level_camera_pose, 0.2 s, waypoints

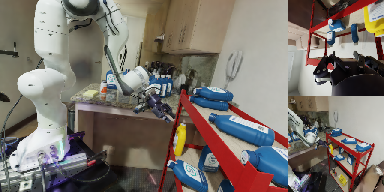R 194 298 678, 73 48 -49, 56 0 83, 73. Camera 342, 4 27 96, 99 -15 0
R548574420573548451556500583073

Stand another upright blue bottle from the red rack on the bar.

R555577410573537443561500579073
